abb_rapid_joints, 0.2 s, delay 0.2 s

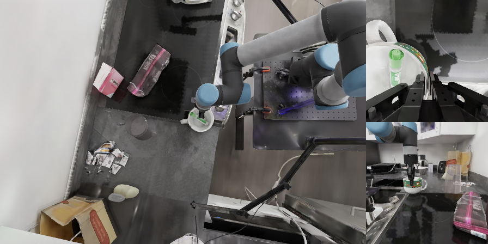R joints -166 -70 116 -136 -90 10, 469 256 92, -1 0 -100, 7 -100 0, 6. Camera 523 440 1186, 2 -9 -100, -99 -17 0
MoveAbsJ [-165.9,-69.5,115.9,-135.8,-89.9,10.2], vmax, fine, tool0;
g_MoveTo 6.1;

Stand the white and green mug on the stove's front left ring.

MoveAbsJ [-166.3,-69.8,115.1,-135.4,-90.1,7.0], vmax, fine, tool0;
g_MoveTo 0.0;
